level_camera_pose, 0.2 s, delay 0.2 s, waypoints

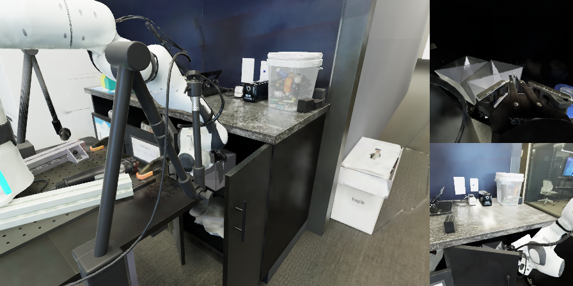R 19 516 1088, 35 32 88, 93 1 -37, 5. Camera 695, 0 38 92, 100 0 0
R505629522535532588593501463005

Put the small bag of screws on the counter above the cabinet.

R505618519529518594595504470000
